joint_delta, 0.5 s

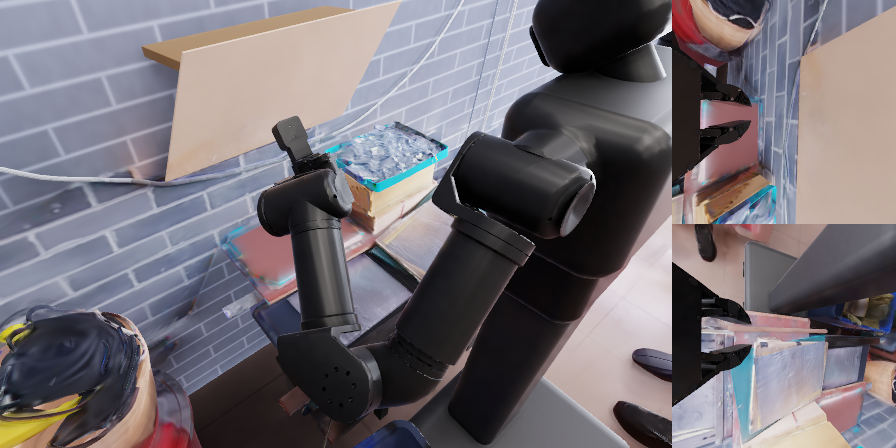R joints -88 -113 140 -141 3 10 35, 143 -248 86, 9 50 -86, 99 1 11, 36. L joints 2 46 11 -136 90 60 55, 467 293 262, 81 1 -59, 0 -100 -2, 25. Camera -158 635 815, 57 -47 -68, -64 -77 0

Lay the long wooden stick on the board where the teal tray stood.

R521508490501496499487501 L541511549493494503464501
